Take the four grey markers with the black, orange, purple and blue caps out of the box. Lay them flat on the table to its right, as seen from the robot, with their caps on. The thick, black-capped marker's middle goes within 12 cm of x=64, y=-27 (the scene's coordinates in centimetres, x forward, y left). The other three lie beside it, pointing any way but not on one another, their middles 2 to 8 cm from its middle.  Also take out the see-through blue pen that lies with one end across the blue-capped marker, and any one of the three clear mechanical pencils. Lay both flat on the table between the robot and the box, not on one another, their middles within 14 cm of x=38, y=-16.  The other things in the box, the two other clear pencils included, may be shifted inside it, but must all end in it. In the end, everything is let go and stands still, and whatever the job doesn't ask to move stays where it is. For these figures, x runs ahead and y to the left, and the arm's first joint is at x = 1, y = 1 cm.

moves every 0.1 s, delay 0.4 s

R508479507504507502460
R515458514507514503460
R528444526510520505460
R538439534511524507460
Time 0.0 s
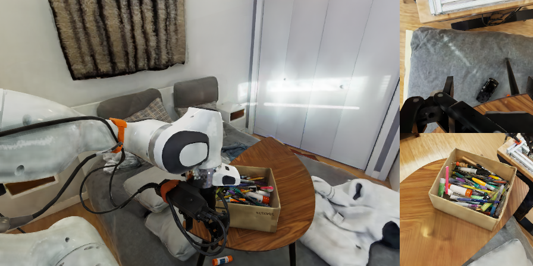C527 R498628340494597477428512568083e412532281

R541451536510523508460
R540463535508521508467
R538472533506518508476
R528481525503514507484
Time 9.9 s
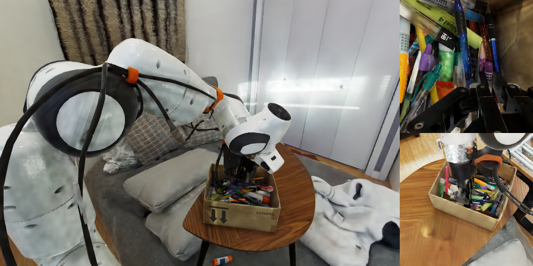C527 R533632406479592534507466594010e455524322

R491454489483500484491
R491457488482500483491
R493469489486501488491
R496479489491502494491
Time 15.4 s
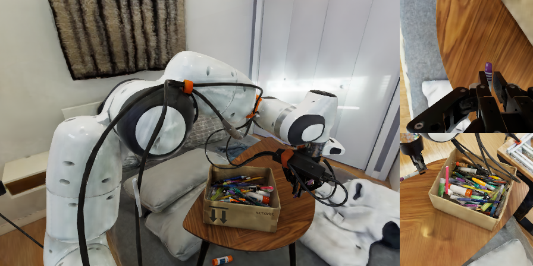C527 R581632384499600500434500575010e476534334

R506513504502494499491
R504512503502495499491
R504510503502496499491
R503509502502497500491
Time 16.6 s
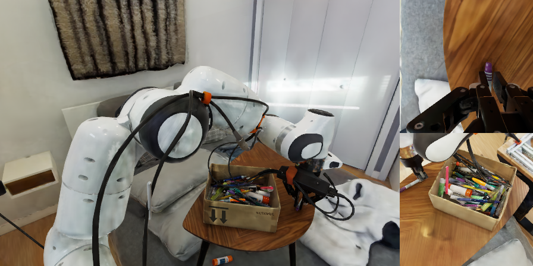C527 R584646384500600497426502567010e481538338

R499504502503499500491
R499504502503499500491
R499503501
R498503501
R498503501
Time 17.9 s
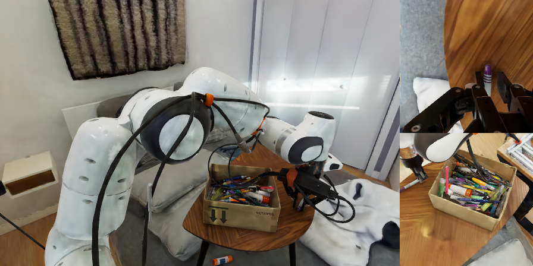C527 R584647384500600499425501566022e482538338

hold
hold
hold
hold
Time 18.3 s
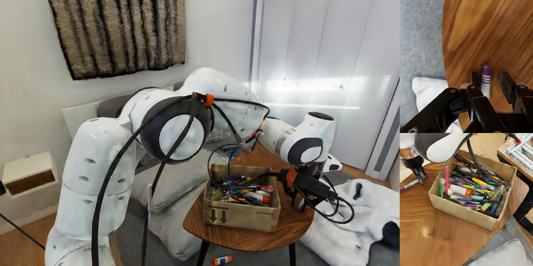C527 R584647384500600499425500566027e482538337

hold
R499476500501503501500
R498453501502506502500
R490434502503512504492
R482424502504518505492
R467428504504521506494
R455436505504522506500
R449455507503521506500
R444470507502519506500
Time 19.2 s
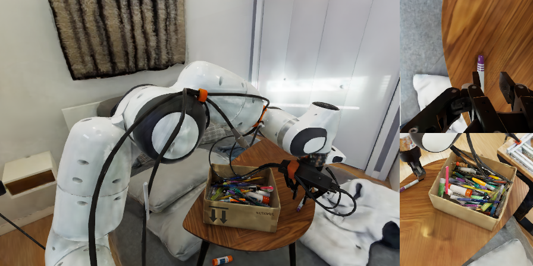C527 R584636386499600503429497570022e479536335

R443482507502518506500
R442491506502517506500
R442495505502517506500
R442498505502517505500
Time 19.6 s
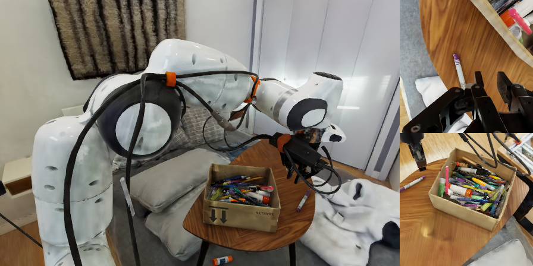C527 R574617388496599509443490582019e470530329

R444502505502517505500
R445505506503517504500
R446508507503518504500
R448514507503518503500
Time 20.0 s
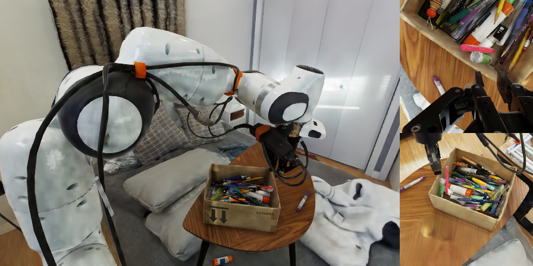C527 R559613392492599513456485589019e461526324

R451519507503518503500
R455521507503516503500
R466516504502513502500
R477517502501510502500
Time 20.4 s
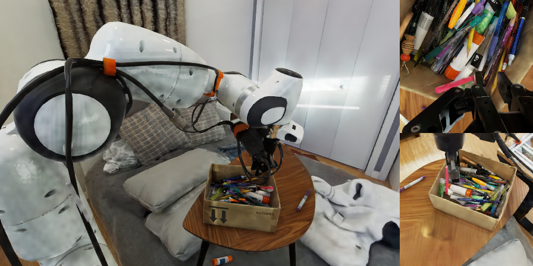C527 R544615395490598517470480593019e453523319

R485517502501508501500
R490518503501507501500
R492517504500506501500
R494515504500505501500
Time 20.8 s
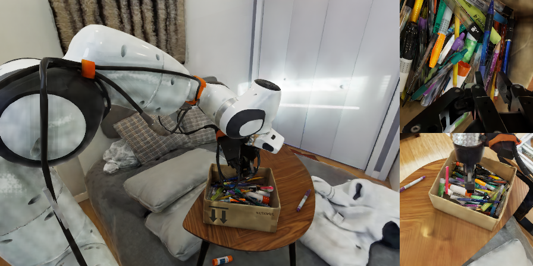C527 R533621398489597521482477596019e447522315

R495512505500504501500
R497511505500504501500
R497511505500504501500
R498512505499504501500
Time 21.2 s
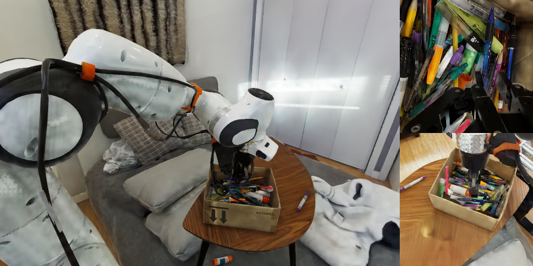C527 R530626398490597523486476596019e446522315

R498512505499504501500
R499509505499504501500
R499506505499504501500
R500504504499503501500
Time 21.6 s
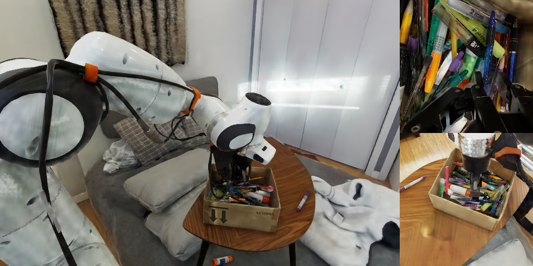C527 R529629399490597523487475596019e446522315

R500503504500503501500
R500502504500503501500
R500502503499503501500
R500502503
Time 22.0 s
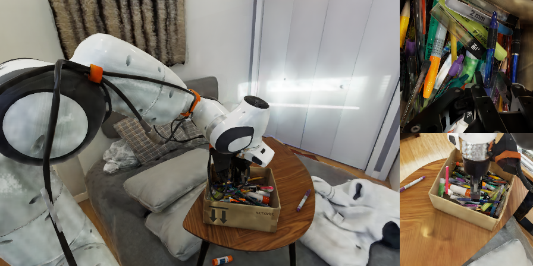C527 R528631399490597523488476596019e447522315

R501502502
R502501500
R503500499
R503499499
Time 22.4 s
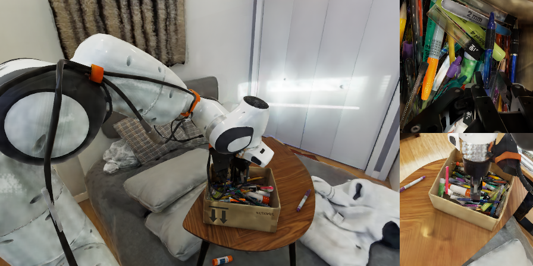C527 R528631400490597523489476596019e447522316

R503498499
R502498500
hold
hold
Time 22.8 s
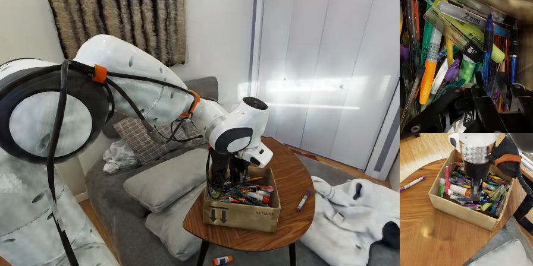C527 R528632400490597523491476597019e447522316

hold
hold
hold
hold
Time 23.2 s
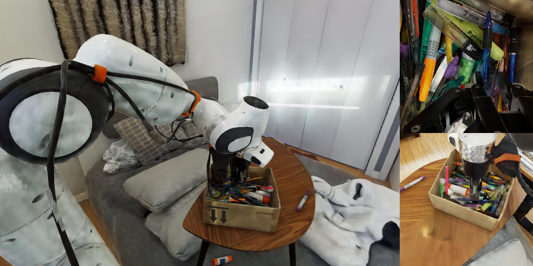C527 R528631400490597524491476597019e448522316

hold
hold
R498504500
R498509501
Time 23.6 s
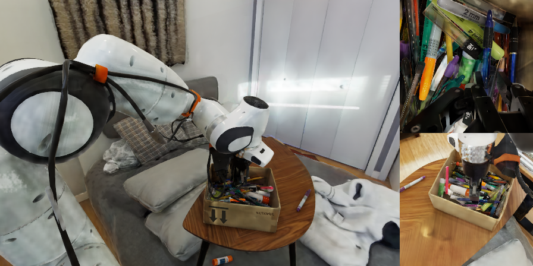C527 R528631400490597523491476597019e448522316

R498510501
R498510502
R499508502
R500506502
R500504502
R501503502
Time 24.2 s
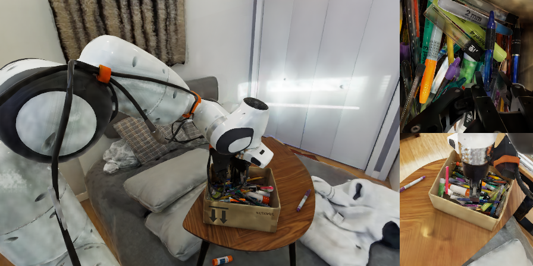C527 R528633400490597522490477597019e448522317

R501502503502500499481
R501502503502500499481
R501502503502500499484
R500502502502500499489
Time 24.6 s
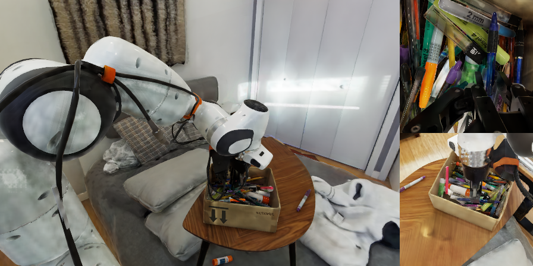C527 R528634400489597521491478597019e449522318

R499502501502500500489
R498502501502500500489
R497502500
R497502500
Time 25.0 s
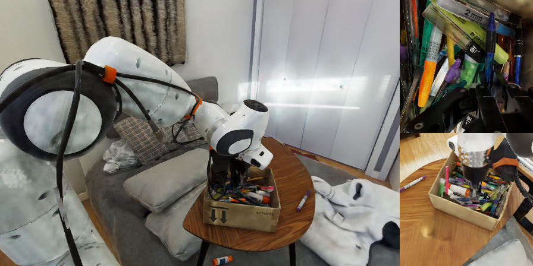C527 R528634400490597522490477597011e449522318

R497502500
R497502500
R498489500
R499476499
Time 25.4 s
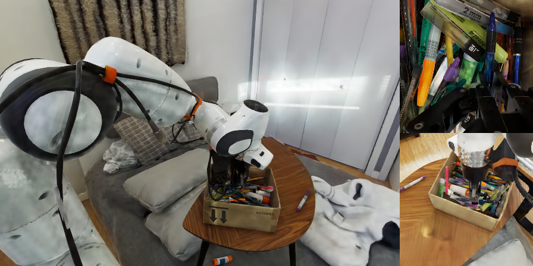C527 R528634401490597522491477597011e449522318

R501462497499499499490
R502449494497499498490
R504440487490499494490
R507435481484500491490
R504451483486501493490
R502469488491501495490
R501486489494501498490
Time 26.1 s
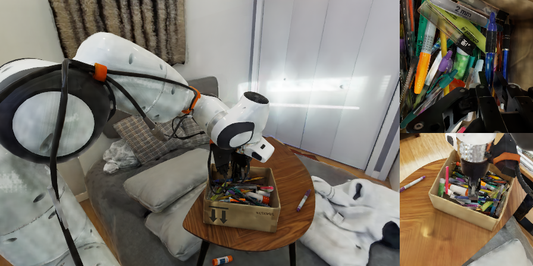C527 R529627401491597522489477597011e447522316

R501495489495501499490
R501496489495502500490
R501496491496502500490
R501495493497501500490
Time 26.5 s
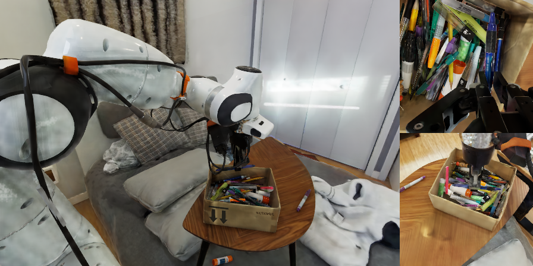C527 R531614400498599514487486598011e444522313

R500495496
R500496498
R499498500
hold
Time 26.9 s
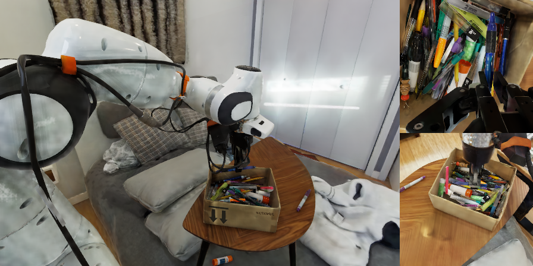C527 R531614398498599511488489599011e443522313

hold
hold
hold
R502495486503501500490
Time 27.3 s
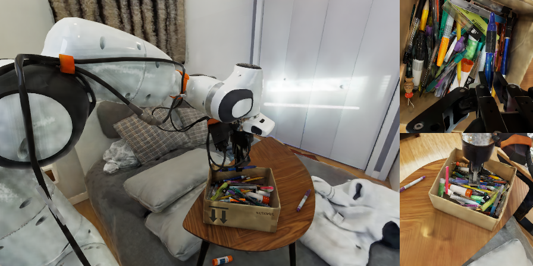C527 R531613397499600510488490599011e443522313

R504490472505502500490
R504486459508502500490
R500490466507500501490
R497492464509500501490
R495495464510500502490
R497497460512500502490
R496499470510499502490
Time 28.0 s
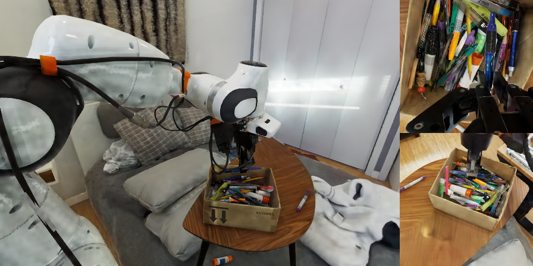C527 R534609390500599511492489599011e440522310

R496502469511499501490
R497506468511500501490
R499509463513500501490
R499508473511500501490
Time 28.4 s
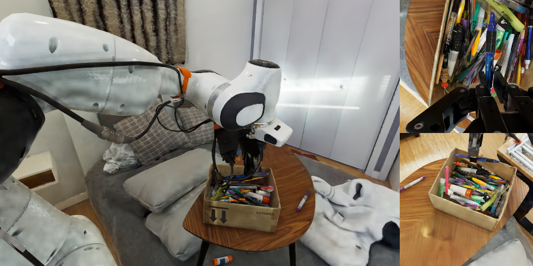C527 R536607378500599517494483598011e435522303

R500515475512500500490
R501522477512500499490
R502529474513501499490
R503538477513501499490
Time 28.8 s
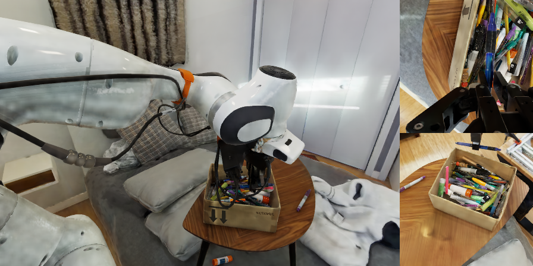C527 R536607366499597523496477597011e431523298

R502543482514502498490
R501547487514502498490
R500550494512501498490
R501549498510501498490
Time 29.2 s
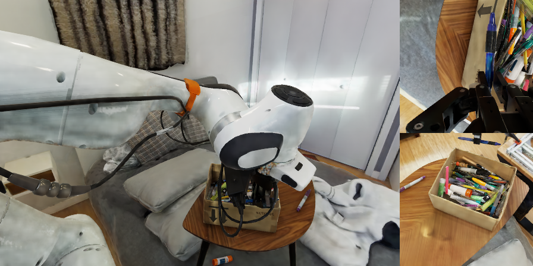C527 R537613357498595530498470595011e429524295

R503545503508501498490
R504540504506501499490
R505528504504500499490
R505524503503500498490
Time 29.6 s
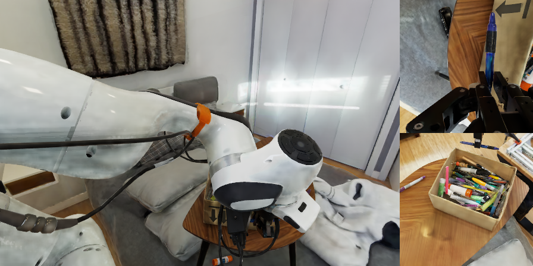C527 R537625352499592540500460592011e430524293

R506521503503500498490
R505520503503501498490
R505519502503501498490
R505517501502501498490
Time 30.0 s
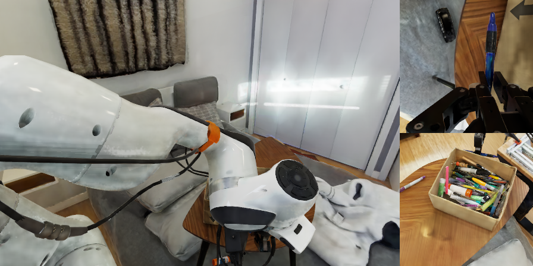C527 R536635352498590543501457590011e434523294

R504516501502500498490
R504515501502500498490
R504514501502500498490
R505514500502501498490
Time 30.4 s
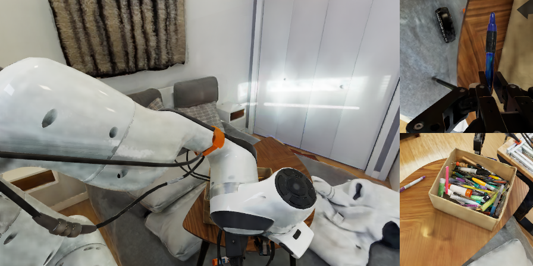C527 R536639352498590544501456590011e437523295

R505514500502501497490
R504512500502501497490
R504510500502501498490
R504508500
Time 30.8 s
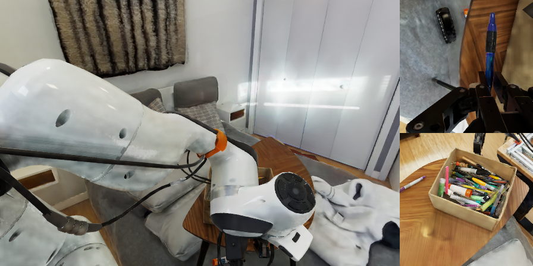C527 R536641353498590544501456590011e438523296

R504507500
R504506500502500498490
R504506500502500498490
R503506499
